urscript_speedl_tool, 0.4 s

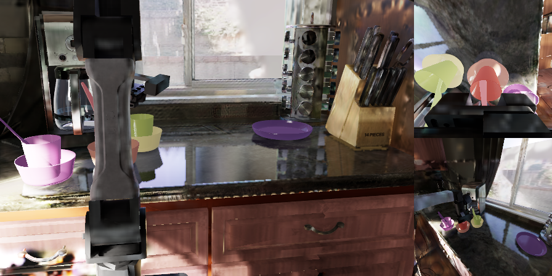R -248 187 829, -15 98 13, -22 9 -97, 14. Camera 298, 0 27 96, 100 0 0

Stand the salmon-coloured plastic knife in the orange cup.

speedl(in_tool([0.001, 0.001, 0.000, -0.01, 0.00, 0.00]), a=5)
rq_move(150)
